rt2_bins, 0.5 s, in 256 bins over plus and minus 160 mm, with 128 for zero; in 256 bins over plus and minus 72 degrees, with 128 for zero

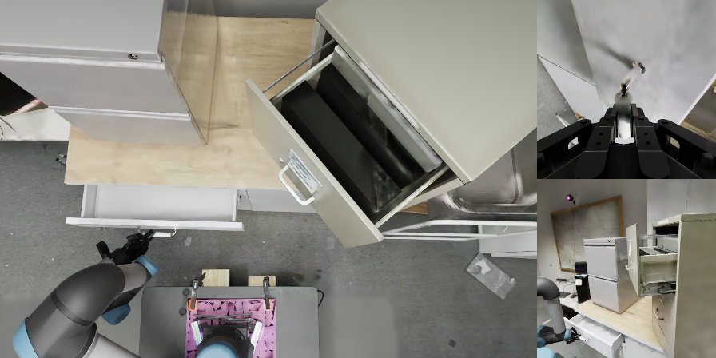R 361 279 -81, 65 -63 -42, 54 -1 84, 12. Camera 266 -135 1414, 20 0 -98, 1 -100 0

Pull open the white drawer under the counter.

0 106 129 128 128 128 128 254
